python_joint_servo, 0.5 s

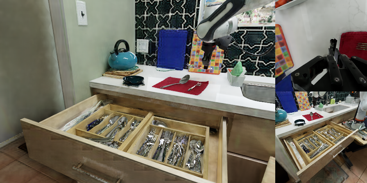R joints -39 21 0 -98 -14 137 -40, 557 -479 99, 12 -34 -93, -15 92 -35, 12. Camera 140 527 298, 66 -67 -34, -71 -71 0
arm.servo_j([-0.672, 0.372, 0.005, -1.706, -0.251, 2.385, -0.694])
arm.gripper.move(0.012)

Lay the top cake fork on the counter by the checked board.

arm.servo_j([-0.751, 0.579, 0.010, -1.421, -0.203, 2.352, -0.904])
arm.gripper.move(0.000)
